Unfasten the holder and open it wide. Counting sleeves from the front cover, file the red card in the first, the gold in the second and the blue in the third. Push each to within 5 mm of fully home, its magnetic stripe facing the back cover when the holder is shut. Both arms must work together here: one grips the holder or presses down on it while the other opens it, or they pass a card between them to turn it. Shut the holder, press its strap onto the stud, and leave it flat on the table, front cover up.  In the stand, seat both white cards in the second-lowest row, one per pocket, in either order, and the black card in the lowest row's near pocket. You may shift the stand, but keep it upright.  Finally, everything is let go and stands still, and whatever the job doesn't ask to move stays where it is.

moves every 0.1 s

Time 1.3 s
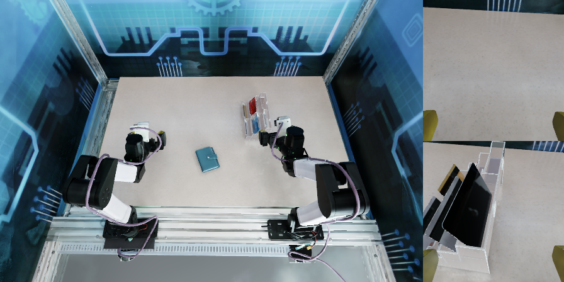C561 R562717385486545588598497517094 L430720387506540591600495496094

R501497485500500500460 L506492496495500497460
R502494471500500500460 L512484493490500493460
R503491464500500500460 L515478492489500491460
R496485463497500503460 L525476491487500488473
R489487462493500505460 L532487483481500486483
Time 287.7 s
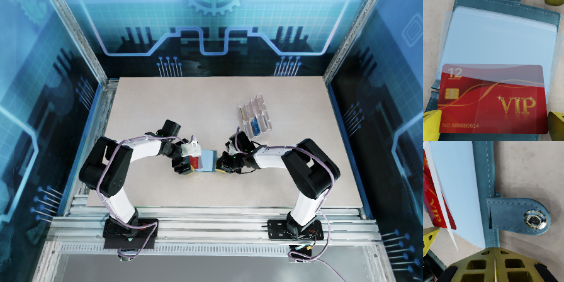C561 R501737349433574506574567491000 L476737359552585507513500401085

R500498501
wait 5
R498499500
R496500499
R494502499
R493503499
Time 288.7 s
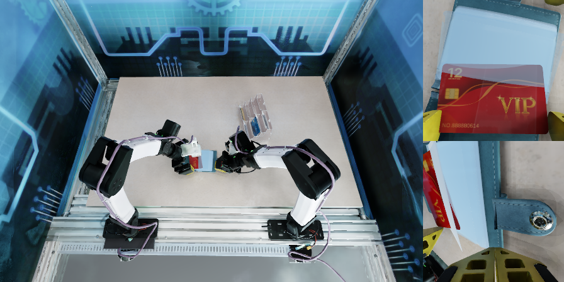C561 R500736349432573506573568492000 L476737359552585507513500401085

R494503499
R497505499
R499508498
R500511498
R500513498
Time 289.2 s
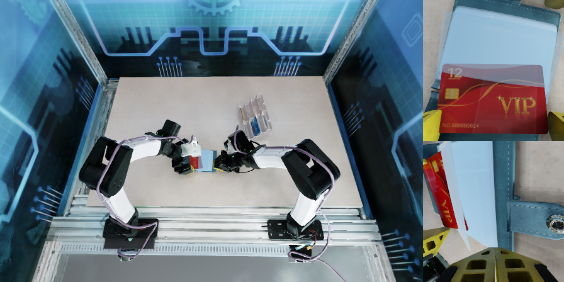C561 R499735350431572507572569493000 L476737359552585507513500401085

R501515497
R501518496498500497500
R502521495498500496500
R503521494497500496500
R504521493497500496500
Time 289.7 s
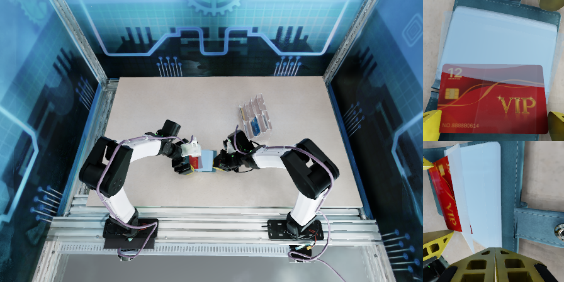C561 R498735351430571509571570494000 L476737359552585507513500401085

R504520493496500496500
R505521492496500495500
R505521492496500495500
R505521492496500495500
R505518492497500496500
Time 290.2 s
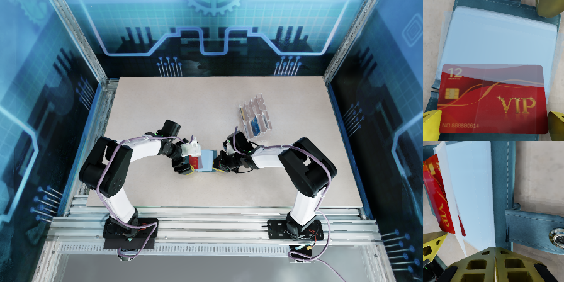C561 R498737350431572507572569493000 L476737359552585507513500401085

R504512494498501497500
R504507496
R503505497
R503504498
R503504498
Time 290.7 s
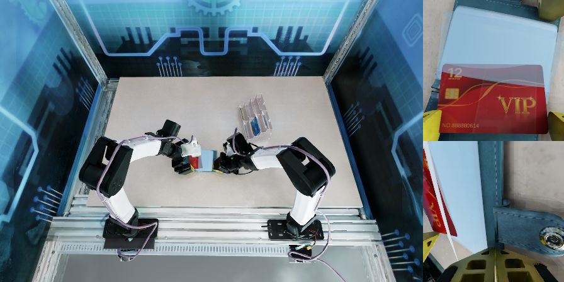C561 R498739349432573507572569493000 L476737359551585507513500401085

R502505498
R502507498
R502506498
R502506498
R502506497 L498500501500504500490
R502506497 L497500502500507499490
